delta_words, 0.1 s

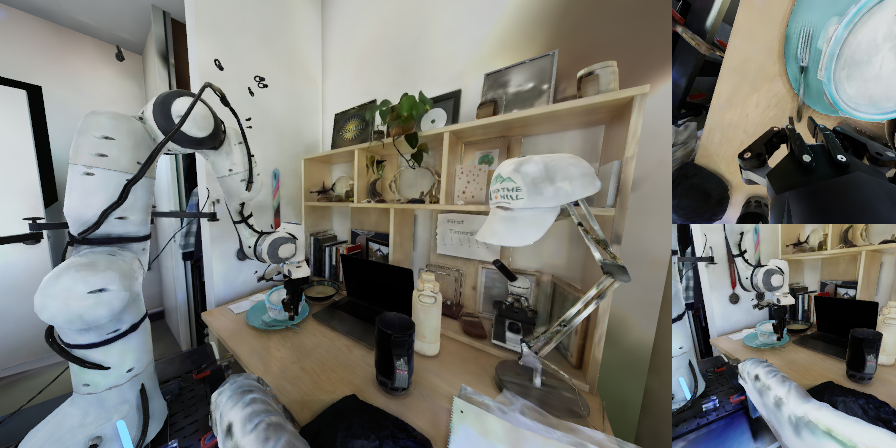R -156 428 740, -1 100 0, 24 0 97, 30. Camera 505, 0 12 99, 100 0 0

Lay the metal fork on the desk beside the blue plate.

R right 2 down 1 away 2 tipaway 0 open 1
